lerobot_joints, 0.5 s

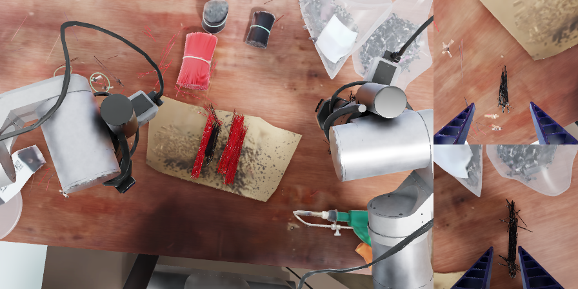R joints -22 -6 11 -105 1 100 -55, 387 -176 49, 33 -9 -94, -29 -96 -1, 33. L joints -41 58 -55 -115 58 87 68, 272 220 49, -2 3 -100, -65 -76 -1, 71. Camera 237 55 867, 10 -2 -99, 11 -99 3
{"right_j1.pos": -22.3, "right_j2.pos": -5.9, "right_j3.pos": 11.2, "right_j4.pos": -104.9, "right_j5.pos": 1.0, "right_j6.pos": 99.9, "right_j7.pos": -55.4, "right_grip.pos": 32, "left_j1.pos": -41.4, "left_j2.pos": 57.8, "left_j3.pos": -54.8, "left_j4.pos": -114.6, "left_j5.pos": 58.0, "left_j6.pos": 86.7, "left_j7.pos": 68.2, "left_grip.pos": 68}

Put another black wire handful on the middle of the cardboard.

{"right_j1.pos": -22.1, "right_j2.pos": -8.7, "right_j3.pos": 13.3, "right_j4.pos": -104.1, "right_j5.pos": -0.8, "right_j6.pos": 98.5, "right_j7.pos": -51.8, "right_grip.pos": 31, "left_j1.pos": -40.9, "left_j2.pos": 57.4, "left_j3.pos": -55.6, "left_j4.pos": -114.0, "left_j5.pos": 57.5, "left_j6.pos": 86.4, "left_j7.pos": 68.5, "left_grip.pos": 69}
